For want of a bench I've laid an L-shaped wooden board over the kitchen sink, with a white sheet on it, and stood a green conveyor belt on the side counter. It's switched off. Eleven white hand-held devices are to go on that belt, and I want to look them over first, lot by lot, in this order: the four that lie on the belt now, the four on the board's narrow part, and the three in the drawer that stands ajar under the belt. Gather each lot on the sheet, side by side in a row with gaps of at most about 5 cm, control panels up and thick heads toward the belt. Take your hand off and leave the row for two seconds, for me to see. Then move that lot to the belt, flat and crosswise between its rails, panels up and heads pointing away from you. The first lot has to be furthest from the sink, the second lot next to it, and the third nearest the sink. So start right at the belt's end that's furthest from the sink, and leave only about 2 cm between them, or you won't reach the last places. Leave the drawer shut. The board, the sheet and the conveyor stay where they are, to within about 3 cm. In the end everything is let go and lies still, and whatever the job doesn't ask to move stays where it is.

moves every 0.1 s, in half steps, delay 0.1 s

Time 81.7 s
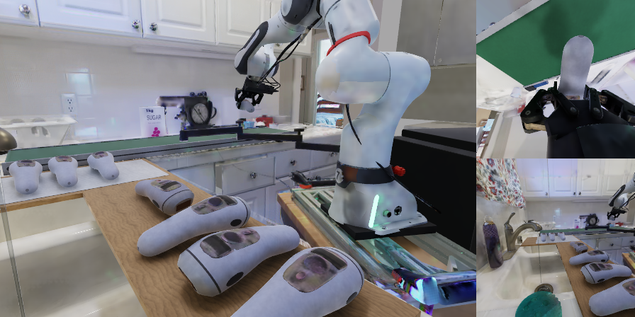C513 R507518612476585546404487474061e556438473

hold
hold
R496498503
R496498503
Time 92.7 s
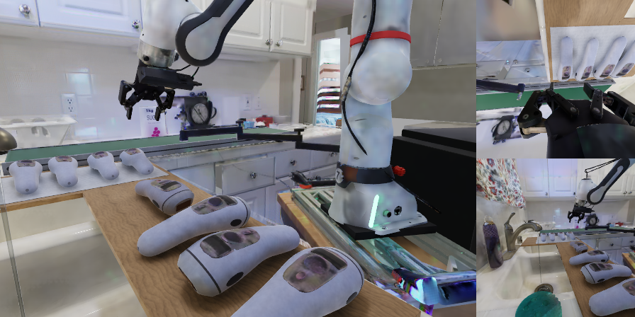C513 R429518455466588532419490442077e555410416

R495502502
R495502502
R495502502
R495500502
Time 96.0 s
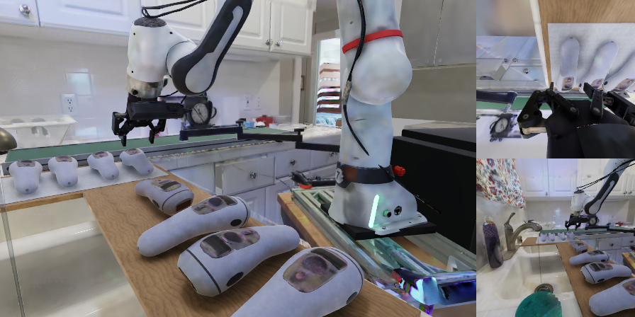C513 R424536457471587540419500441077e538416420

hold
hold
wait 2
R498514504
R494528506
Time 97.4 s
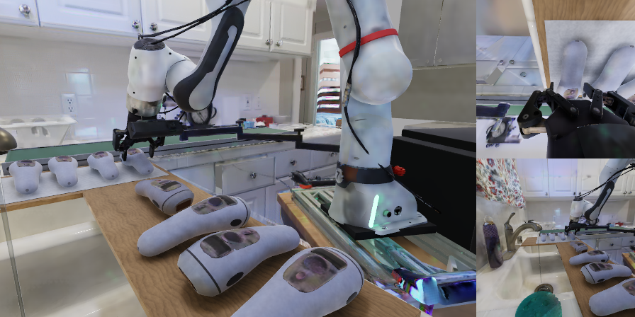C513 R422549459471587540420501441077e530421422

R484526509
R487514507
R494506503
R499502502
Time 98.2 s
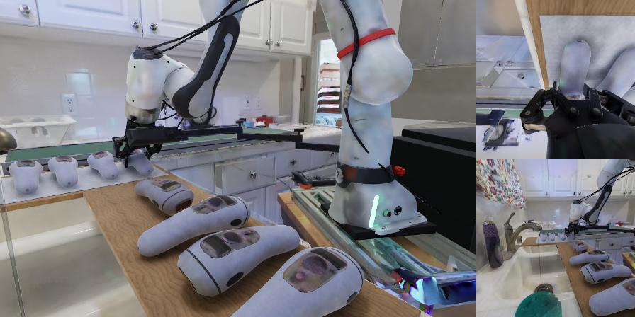C513 R420552460471587540420500441060e527423423

R501502503500500500460
R501502503500500500460
R501502503500500500460
hold
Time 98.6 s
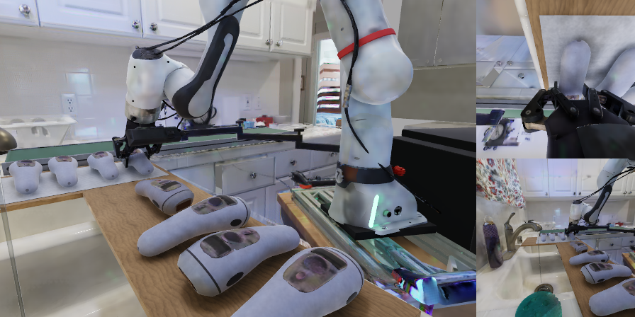C513 R420552460471587540420501441060e527423423

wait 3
R500490500
R502478496
R511432483
R521384470
R530342457
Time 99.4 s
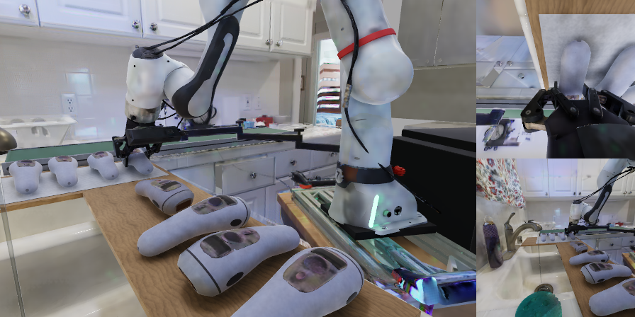C513 R420551460470587540419500441060e528423422

R537362461
R551354457
R560354458
R564344455501498494490
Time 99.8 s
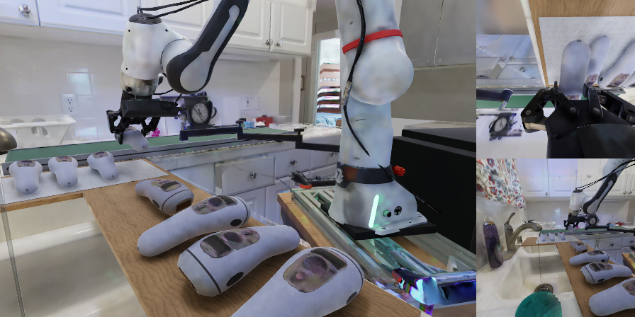C513 R420532455469586540419498441060e539416419

R555378462
R548418471
R540460481501498494490
R533488486499498493490
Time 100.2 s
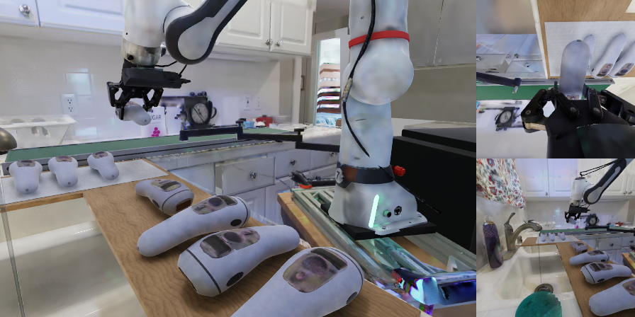C513 R424515452468586541419498441060e551411415

R525496488499498493490
R517490489
R511486492
R505484498
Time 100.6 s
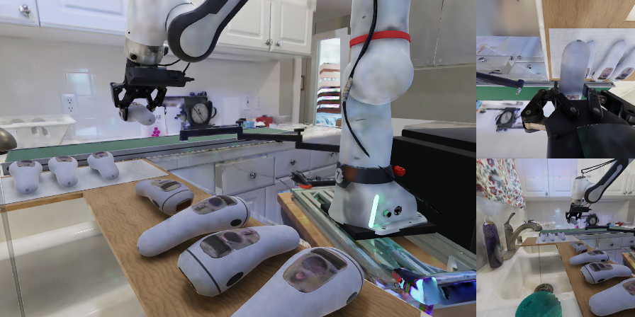C513 R427516450471587540419500441060e553411415

R504490502
R502496505
R500502504
R498504504
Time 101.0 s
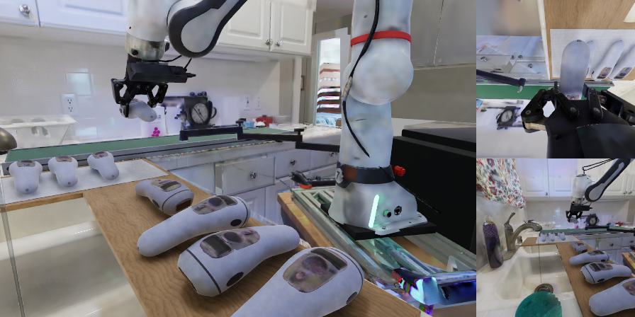C513 R428514450471587540419500441060e555410414

R496504500
R494502499
R494502499
R494502499
R496502500
R496502500
R496502500
R494502506e494502503
R491502520e490502506
R488500543499502497490e483504511
R485498574e472508517
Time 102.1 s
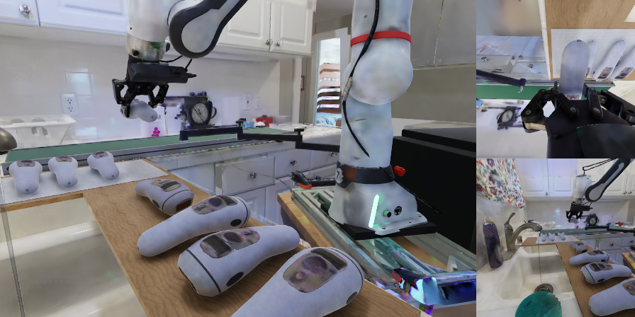C513 R429515451471587540419501441060e554411415

R480496603498504495490e463510525
R479496633498504492490e455514532
R479496658496504491490e447518542
R485498681497504489490e442522552
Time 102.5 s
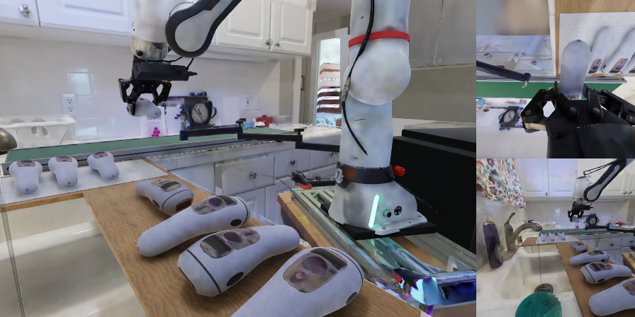C513 R428513465474588540418502443060e552411417

R494498702495504488490e440528563
R506502718495504488490e440532572
R521502731492504489490e444536581
R538504742491502491490e448542590
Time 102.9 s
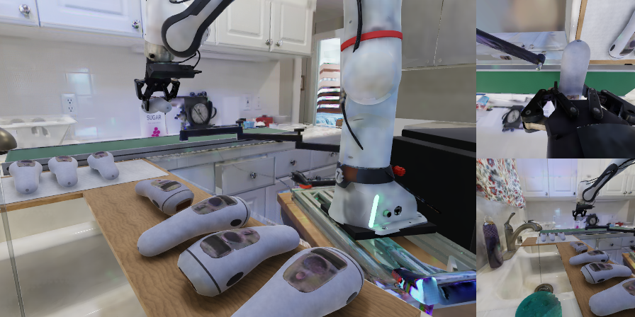C513 R431512500480590538417504445060e545415427

R556506755491502491490e457546599
R576508764492500493490e463552608
R598510766494500494490e474558614
R616512765495498497490e485562618
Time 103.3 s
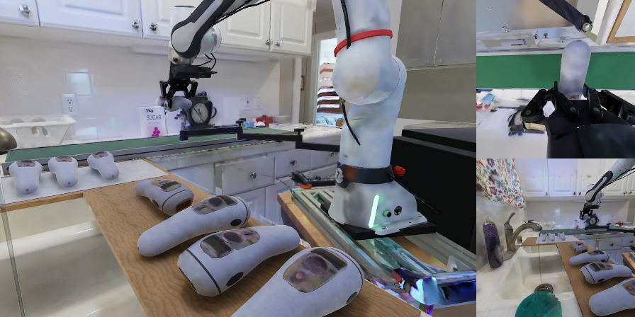C513 R445512538483592535416504446060e542420440

R579512683e488550587
R593512679496498500490e497552588
R609512679497496501490e505556590
R646510699498494504490e520564600
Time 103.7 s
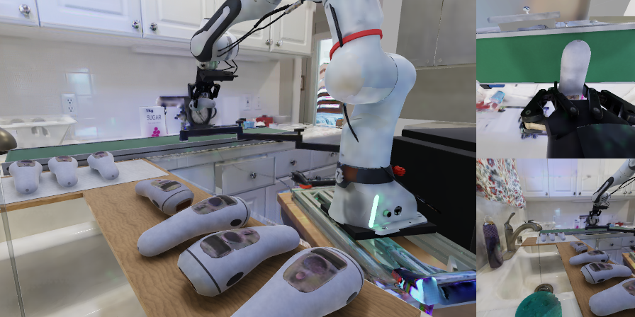C513 R461514566483593534416504446060e543425452

R684510718501494503490e534570608
R638510660e525558582
R640512648504496502490e529560580
R640514636504494505490e534562576
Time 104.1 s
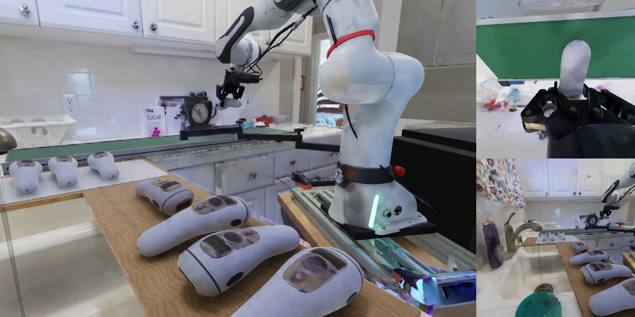C513 R492515596481592534416502446060e550433466

R661512639506492506490e544568577
R689512641507492504490e556570577
R699512632510494503490e561572572
R683512615510494503490e558570564
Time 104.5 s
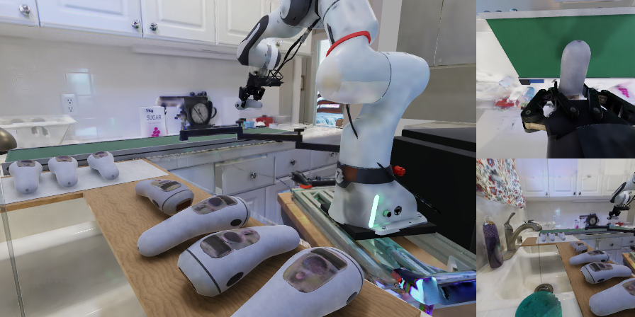C513 R520516615477590537417502444060e558440474

R658512594510494503490e552566554
R629510576509492500490e544560545
R600508559509494500490e533552536
R571508546507494499490e523544529
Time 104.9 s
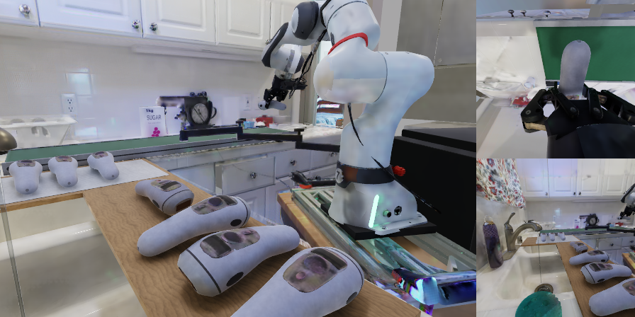C513 R547517627475588541418504443060e567446481

R538506530504494500490e512534520
R510504519e501526514
R493504512
R484502507
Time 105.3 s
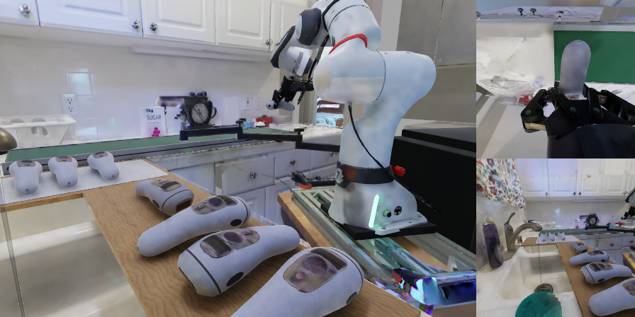C513 R553517630474586543419505442060e570449483

R485504506
R486504504
R486506504
R488506505
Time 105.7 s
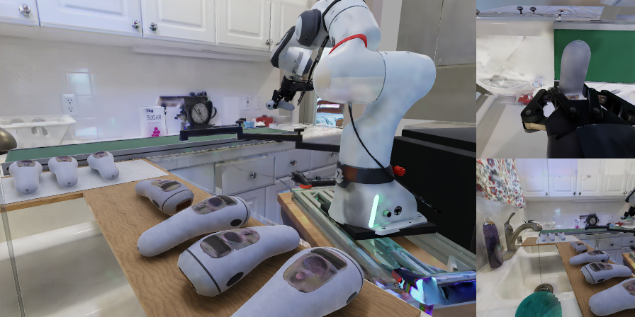C513 R552517630473586543419504441060e570450483

R493504505
R498502504
hold
R504498500
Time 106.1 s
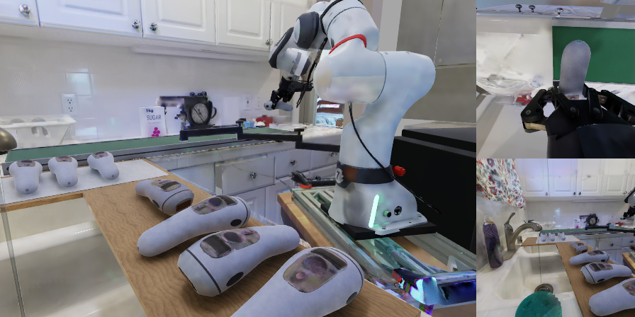C513 R551518631474587542420505440060e569451484

R505498498
hold
hold
hold
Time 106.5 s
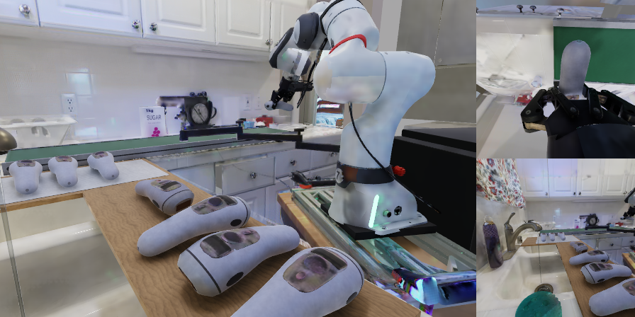C513 R552518631474587542420505440060e569452484

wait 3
R497528505
R495558513
R492576518
R489590528
R483594539
R482584545506502501490
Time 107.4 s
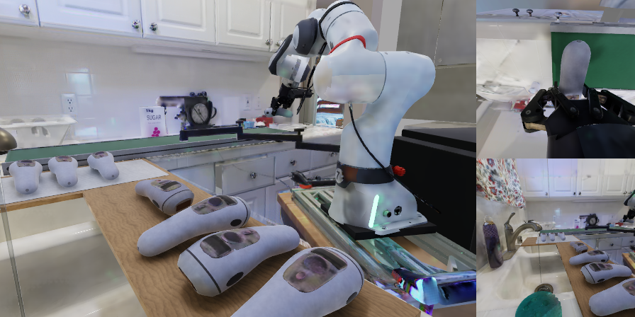C513 R551528631474588540420503440060e569456486

R480572544509502500490
R481558542509502500490
R484540537509502500490
R489526533508502502490
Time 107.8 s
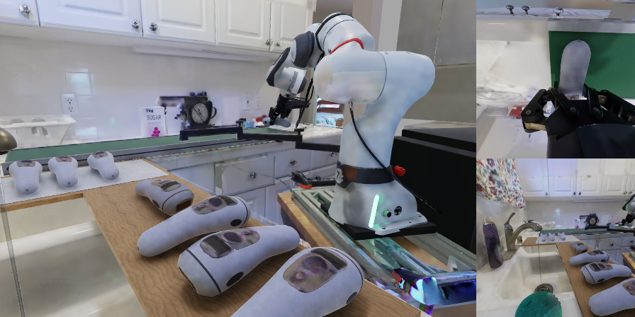C513 R549541634474588539420503440059e568466490

R492512527508502502490
R495502525506502501490
R496498520506502501490
R496496516506502501490
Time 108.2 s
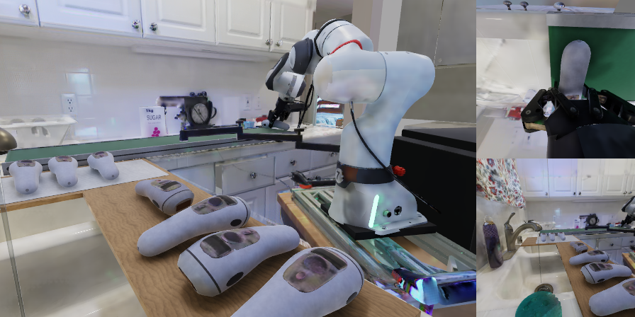C513 R548543636474588541420504440059e568470491

R496498511504502500517
R496500511504502500517
R497500510504502500517
R498504508503502499510
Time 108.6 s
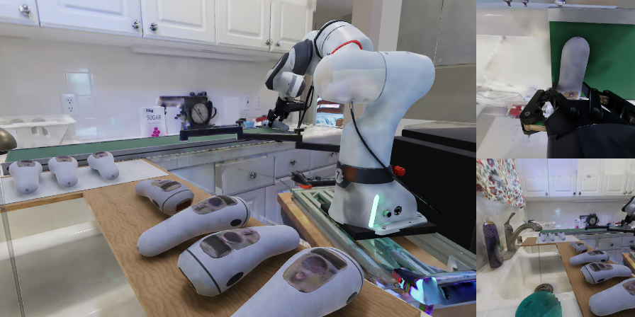C513 R548542637474587542420505440071e568471491

R501510503
R502512501
R503510499
R503504499
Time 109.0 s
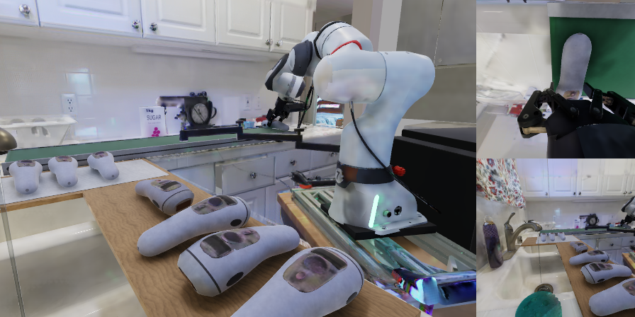C513 R548542638474586543420505441076e568471491

hold
hold
hold
hold
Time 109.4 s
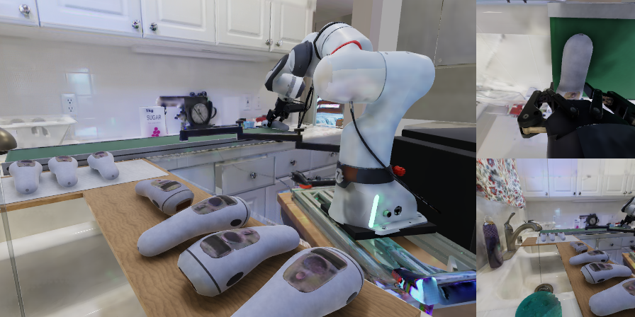C513 R548543638474587543420505441076e568472492

R502488492
R504474489
R511438476
R517404466
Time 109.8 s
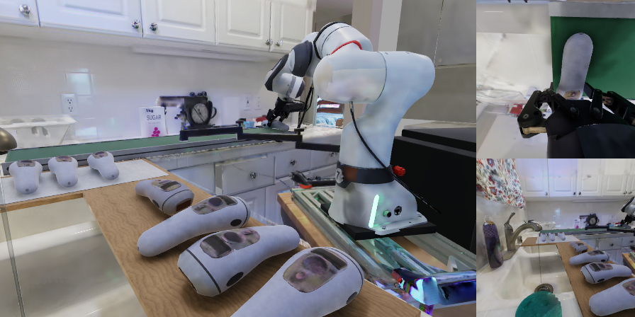C513 R548541638474586544420506441076e568470491

R523380451
R529370439
R525408438493500501500
R520450443490500501500
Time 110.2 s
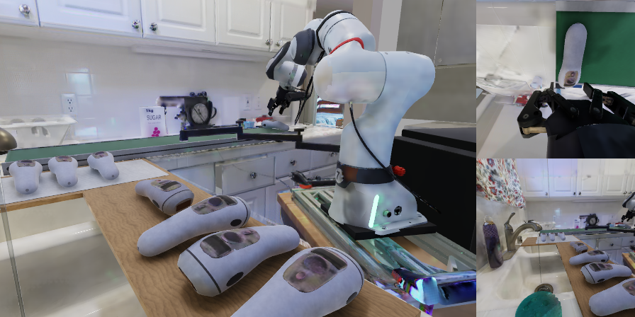C513 R549525638474585547419508442076e568462489

R514488450488500500500
R509510459488498500500
R506514464491498500500
R506508469493498501500
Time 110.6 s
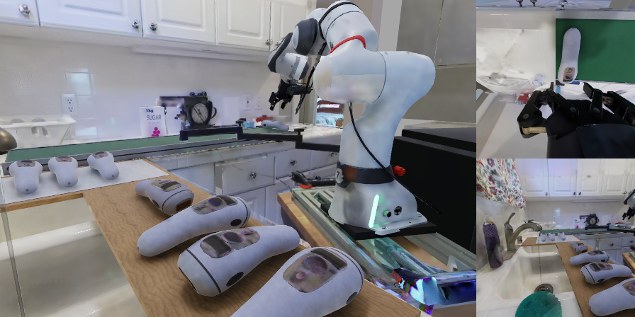C513 R551521635474585545419507442076e569455486

R506502473493498501500
R505500478
R504502484
R502504492
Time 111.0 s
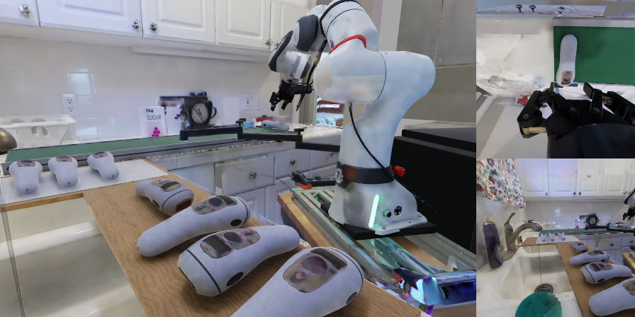C513 R552521632475587543419505441076e569453485

R498506499
R496504503
R495502504
R496500507
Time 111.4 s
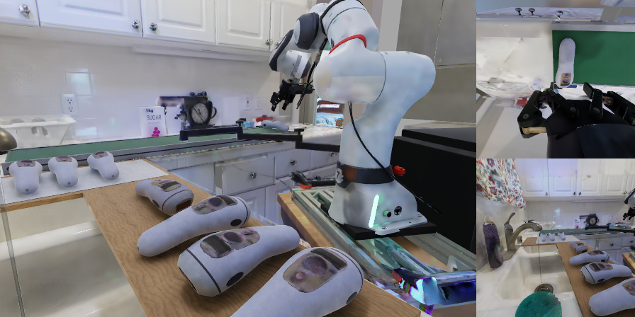C513 R552521630474587542419504441076e569452484

R497500505
R499500506
R499500506
R499500506
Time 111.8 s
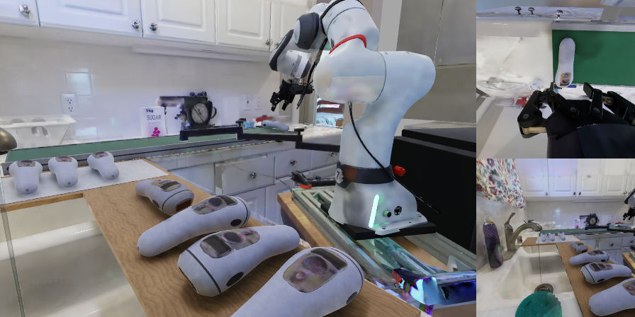C513 R552521630474587542420504441076e569452484

R499500506
R499500506
R491500504e496504503
R469502499e488502500
R435506489497500501500e476498498
R394510476493502501500e460494494
R354514458488502500500e445488488
R322520438485504498500e433482481
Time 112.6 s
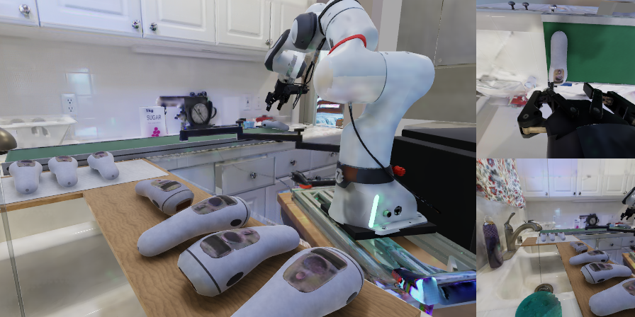C513 R539522628471587540421502439076e564452484

R299524417482504495500e424474472
R282524394482506492500e417466461
R272522367481506489500e413458450
R263518342481508489500e410450439
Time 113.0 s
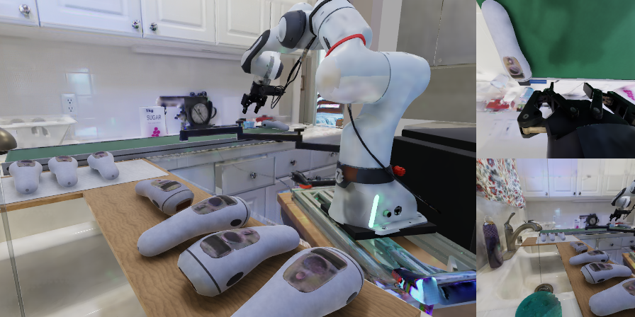C513 R504526617472590533421498438076e553451480

R342510376485508490500e439456448
R345510359486508488500e441452442
R343512338487508486500e441450433
R316518300488508484500e433448419
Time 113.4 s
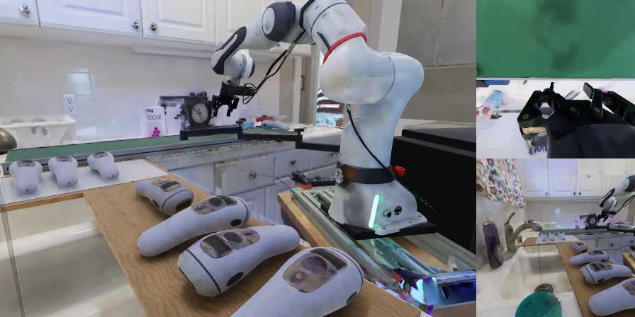C513 R472528597475593526421496439076e540447473

R362512337491508488500e450454434
R353512314493506487500e448452424
R360510295496508486500e453450415
R353512261497508485500e451448402
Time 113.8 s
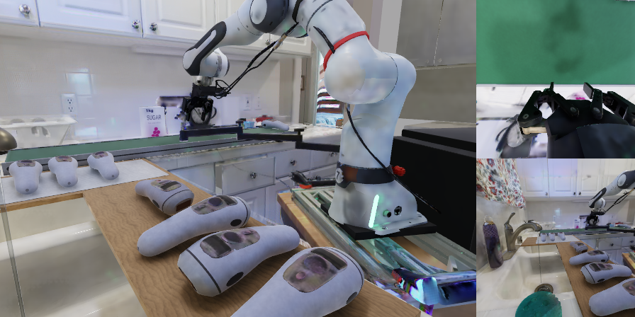C513 R444531570479595522420497440076e530444463

R397506311498508487500e467454420
R398506291501506487500e470454413
R412506283504508489500e477454410
R413508256507508488500e478452399
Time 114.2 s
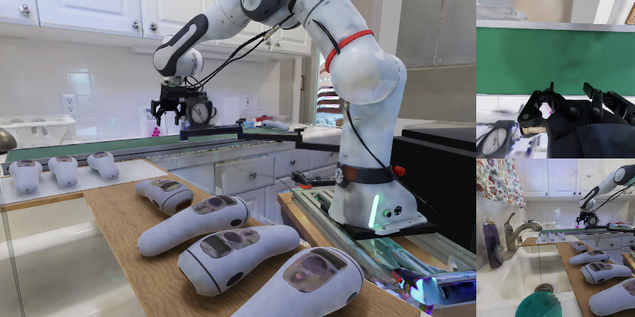C513 R423533542483596521420499440076e523440453

R413508226509508489500e481450389
R451502299507506492500e493458416
R467500306508506493500e501458420
R482498317511506497500e508460424
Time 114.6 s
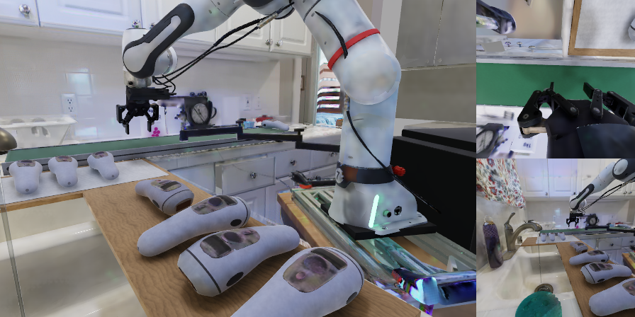C513 R405536501488597522420503440076e517436438

R487498303514506496500e512460420
R488498286513504498500e513460414
R495498289513504501500e518462418
R507496314512504502500e522464427
